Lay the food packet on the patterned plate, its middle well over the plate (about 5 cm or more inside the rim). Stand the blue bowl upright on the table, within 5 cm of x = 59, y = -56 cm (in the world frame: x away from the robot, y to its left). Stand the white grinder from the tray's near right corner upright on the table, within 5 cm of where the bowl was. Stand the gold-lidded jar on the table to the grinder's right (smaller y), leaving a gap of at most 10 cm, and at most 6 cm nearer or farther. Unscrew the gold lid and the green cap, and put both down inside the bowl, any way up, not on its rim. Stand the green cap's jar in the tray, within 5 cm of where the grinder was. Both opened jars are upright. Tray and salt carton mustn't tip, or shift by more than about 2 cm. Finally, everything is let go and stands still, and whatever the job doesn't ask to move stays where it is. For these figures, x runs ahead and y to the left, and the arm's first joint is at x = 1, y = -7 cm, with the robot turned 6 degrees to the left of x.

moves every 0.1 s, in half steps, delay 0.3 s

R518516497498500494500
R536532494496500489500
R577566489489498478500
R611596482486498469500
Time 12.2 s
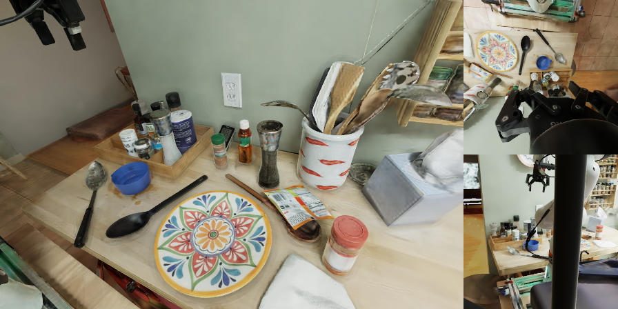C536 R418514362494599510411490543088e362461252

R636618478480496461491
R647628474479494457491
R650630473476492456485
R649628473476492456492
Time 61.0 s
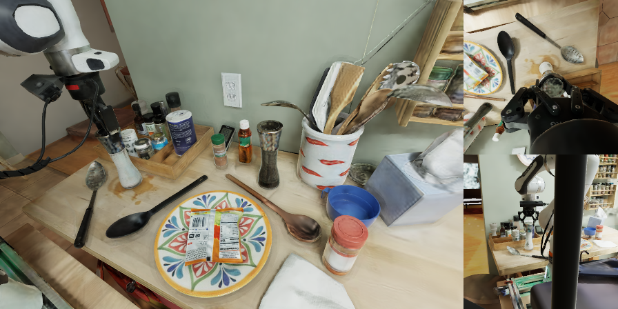C536 R411570374500600501423499564065e385454269

R499514496
R499514496
R499512496
R499510498
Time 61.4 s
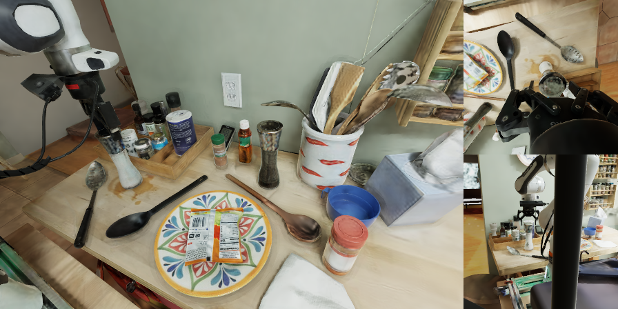C536 R411570374500600501423499564088e385454269

R500506500
hold
hold
hold
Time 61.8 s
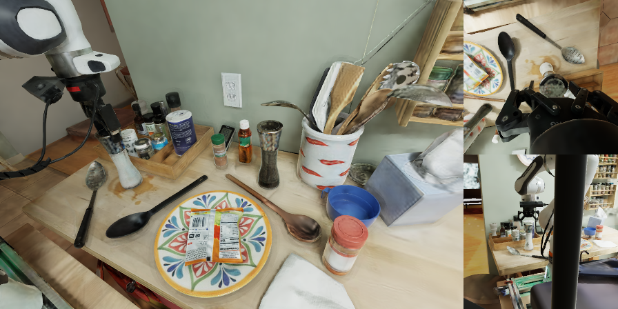C536 R411572374500600499423500564088e385453270

hold
hold
hold
hold
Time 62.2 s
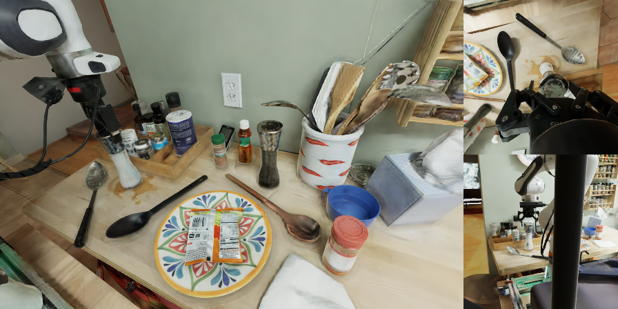C536 R411572374500600499423500564088e385453270

R498474501
R498448501
R511410534500502500495
R522378567500506500495
R541398613498508501488
R550436648496508501492
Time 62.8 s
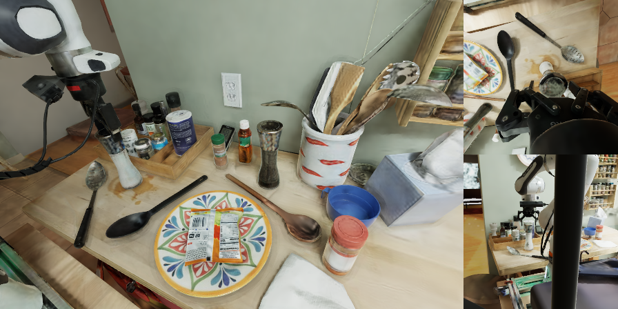C536 R411570375500600501423500564088e385453270

R557516660493508503487
R562584662488506503494
R557632639487504501493
R551652617489502500500
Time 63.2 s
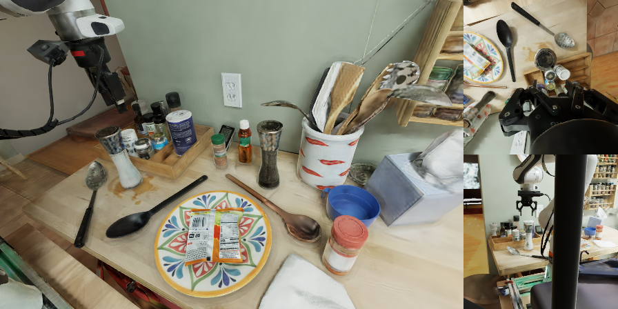C536 R417555385501600505426497567075e385453272

R530628581492500501500
R514594552
R504548533
R498514522
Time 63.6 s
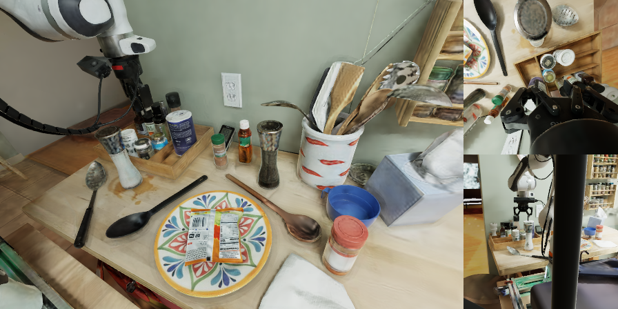C536 R426571405500600502430499571067e387454301

R496494517
R495488515
R494490511
R492494507
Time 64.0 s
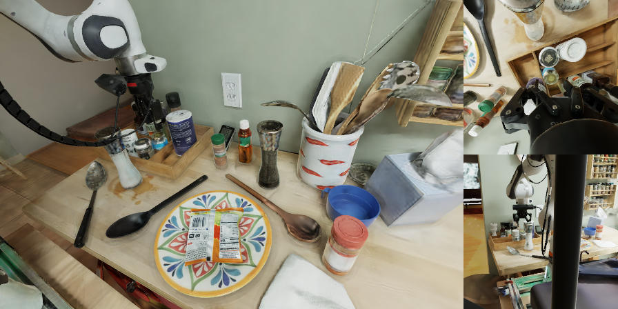C536 R428581408501600500430501572067e387457313

R493498503
R493500498
R495502498
hold
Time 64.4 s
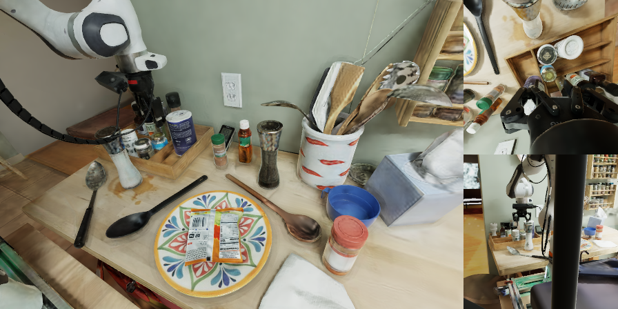C536 R428580410500600501429499571067e387457313

hold
hold
hold
hold
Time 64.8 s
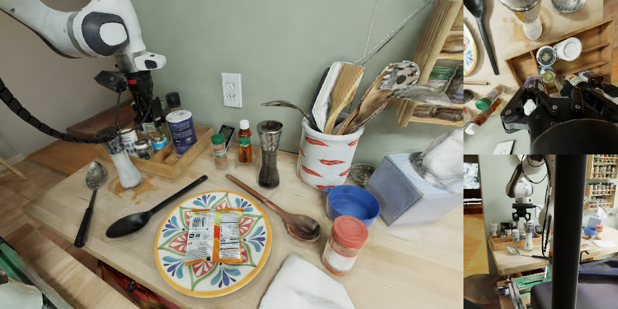C536 R427580410499600501429499570067e387457313

R503520501
R503540501
R503556501
R506568504501502497500
R506564504
R503558503
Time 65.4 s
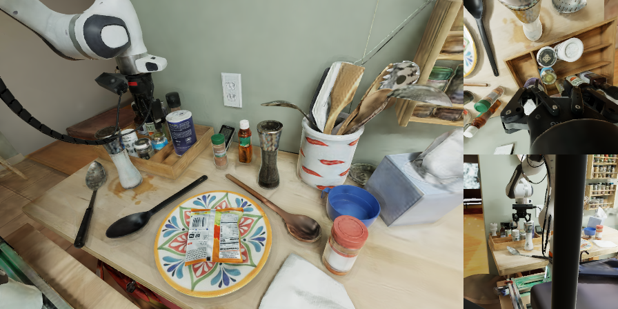C536 R427582409499600499429500571067e387458315

R501538502
R499520503
R496506501
R496500501
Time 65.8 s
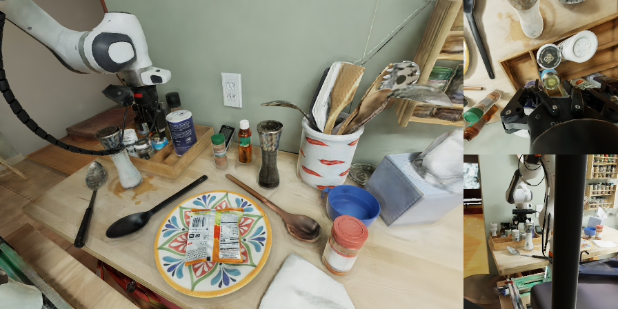C536 R428591410499600498430501571067e387460320

R496498501
R496498501
R496500500
R494500496
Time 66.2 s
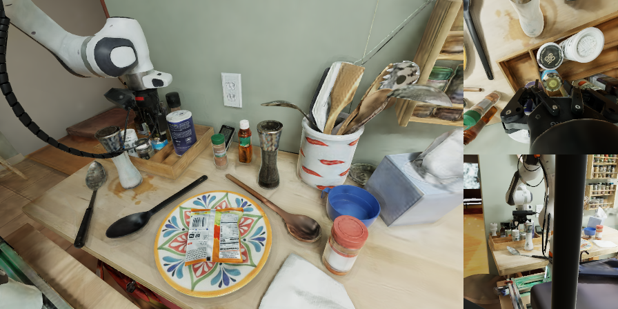C536 R428593409499600497430501571067e387461322

R496498495
R498496494
R500494496
R501494497
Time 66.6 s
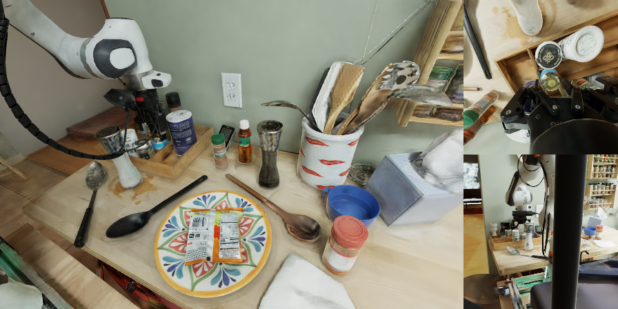C536 R427593410500600499430501571067e387461322

R501496497
hold
hold
hold
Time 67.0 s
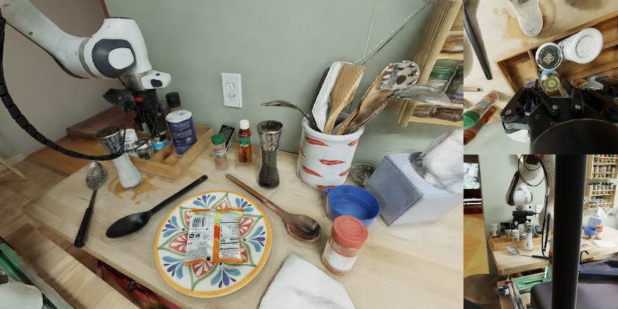C536 R427593410500600500430500571067e387460321

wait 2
R503502501499498498460
R503502501499500498460
R503502501499500498460
R503502501499500498460
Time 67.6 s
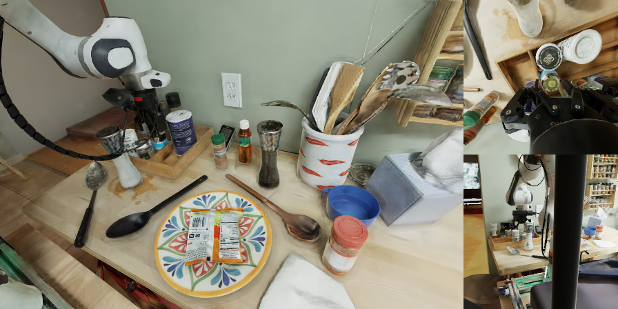C536 R427592410500600500430500571066e387460320

R503502501499500498460
R503502501499500498460
R503502501499500498460
hold
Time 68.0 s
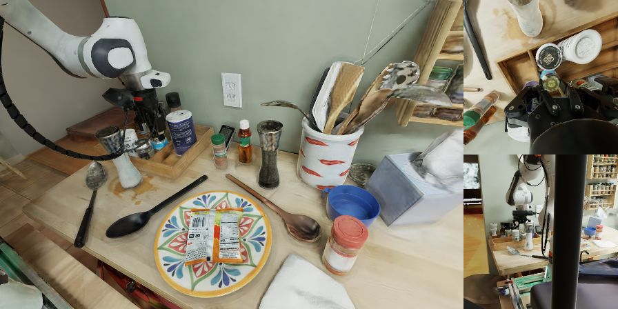C536 R427592410500600500430500571049e387460320

hold
hold
hold
R495484504
R490464506
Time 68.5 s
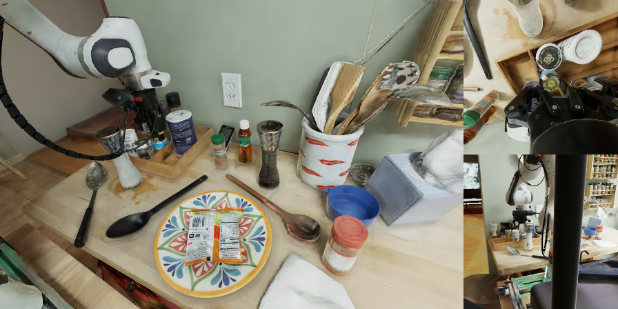C536 R427592410500600500429500571048e387460320

R486434508
R482402509
R484356502499508503490
R488324496500514504490
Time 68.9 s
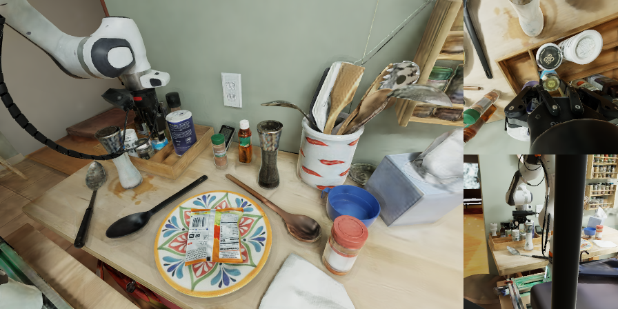C536 R427592410501600500429501570048e387460319

R497310465501532504490
R505310436501550504490
R517356386501558502490
R524398349501560504490
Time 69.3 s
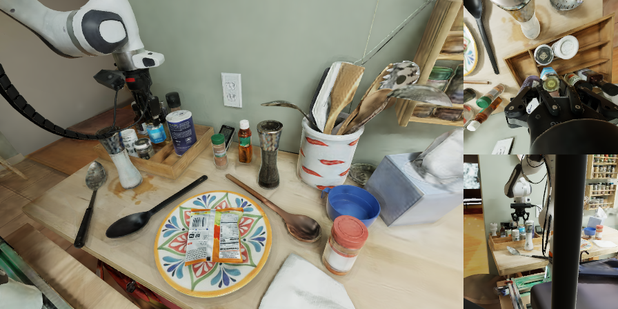C536 R426579412501600499430501571048e387457314

R524464323501564504490
R516514308501570504490
R509554311501570504490
R503576322503568503490
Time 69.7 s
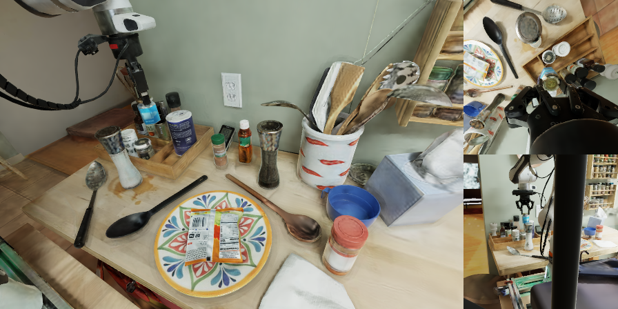C536 R431555399502600500453501588048e386453294

R500602349507568502490
R500618369507568502490
R495630405507564502490
R494634436504560500490
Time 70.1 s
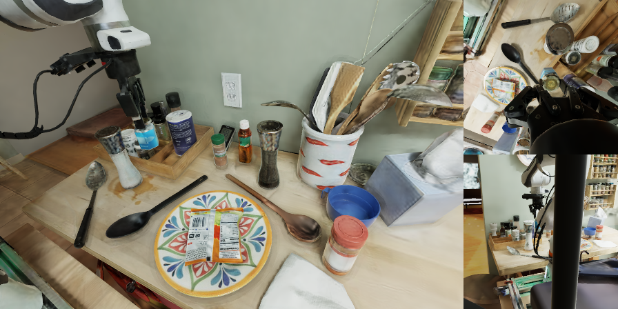C536 R436563372501600497486503599048e384452277

R495610465504544500490
R499590486502530499490
R504564499500518500490
R506546504500510500490
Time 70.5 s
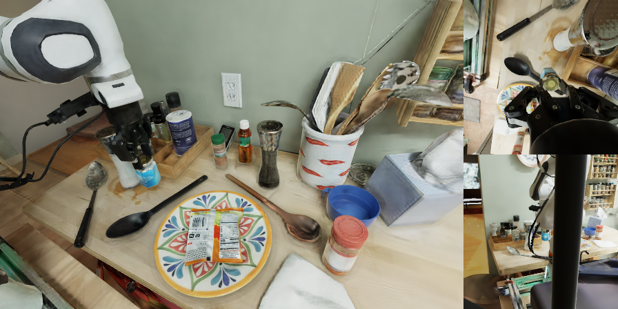C536 R436583357500600499516501599048e382453274

R507526506503508501490
R504512505503506501490
R502502506503506503490
R500496504503506503490
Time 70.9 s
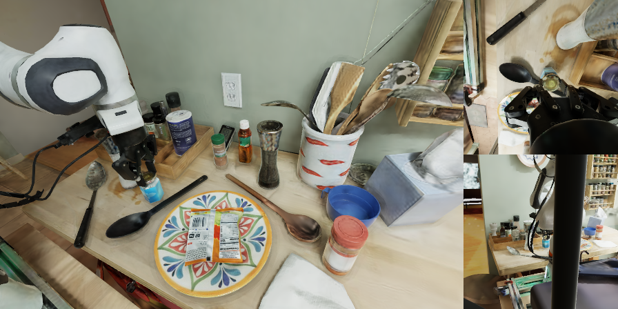C536 R435593356501600499523501597048e385452282

R500496504503506503490
R500496504503506503490
R500496504503506503490
R500496504
